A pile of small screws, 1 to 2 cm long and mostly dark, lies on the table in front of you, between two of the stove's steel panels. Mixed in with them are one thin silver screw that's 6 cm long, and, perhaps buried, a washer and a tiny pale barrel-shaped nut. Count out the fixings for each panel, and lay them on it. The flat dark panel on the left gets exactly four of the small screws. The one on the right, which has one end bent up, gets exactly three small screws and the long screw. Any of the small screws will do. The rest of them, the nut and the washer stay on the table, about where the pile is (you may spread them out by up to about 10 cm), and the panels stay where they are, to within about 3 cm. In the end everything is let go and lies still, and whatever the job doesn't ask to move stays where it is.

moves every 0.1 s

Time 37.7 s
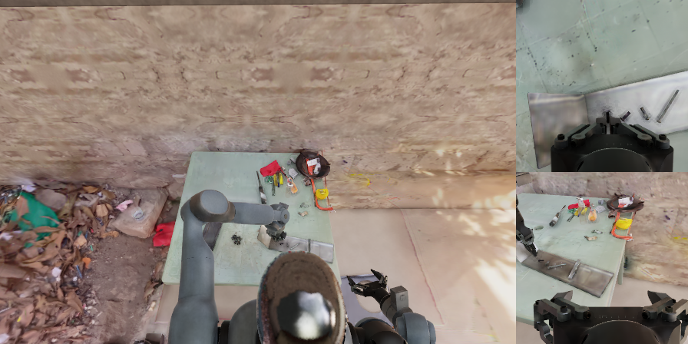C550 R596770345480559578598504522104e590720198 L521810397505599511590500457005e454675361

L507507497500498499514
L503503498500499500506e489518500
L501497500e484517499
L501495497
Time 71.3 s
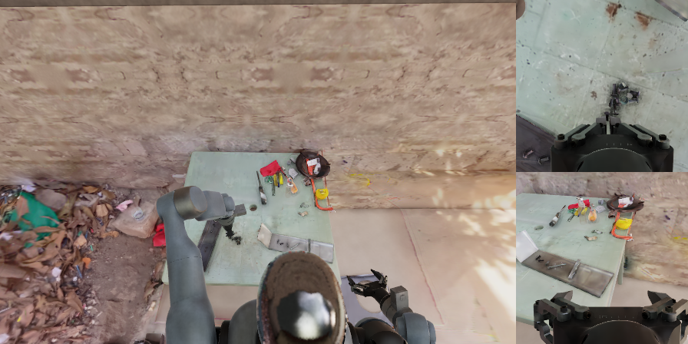C550 R596770345480559578598504522104e590720198 L463813404500600500528500404006e441663358

L499503500
L499500500
L499497500
L496487501501492500496
L492477502502483499496
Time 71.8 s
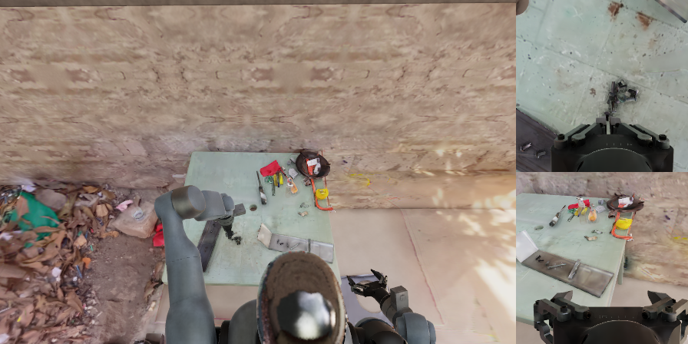C550 R596770345480559578598504522104e590720198 L462811403500600500536500407005e438661357

L477469508503480499496
L465467508503481499496
L475479507502489500496
L491492503501497500496
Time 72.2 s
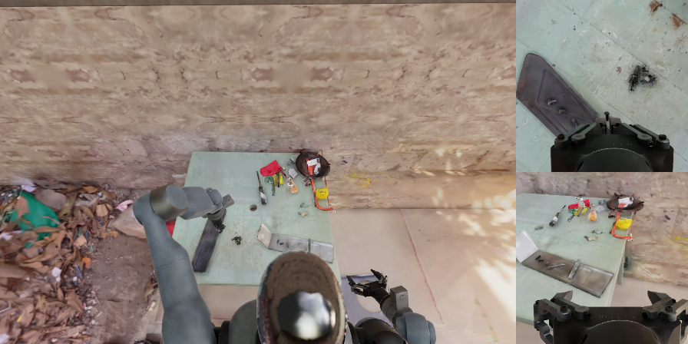C550 R596770345480559578598504522104e590720198 L452801405501600503554502416005e429654352

L502499500
hold
hold
L500499502
L500499502
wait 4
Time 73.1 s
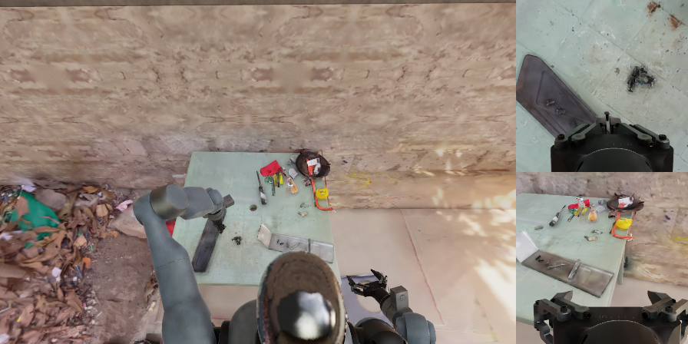C550 R596770345480559578598504522104e590720198 L453801405501600503554502416005e429654352

hold
L494502501501492500496
L487504502502484499496
L484507500502482499496
L485509498501483500496e501500501
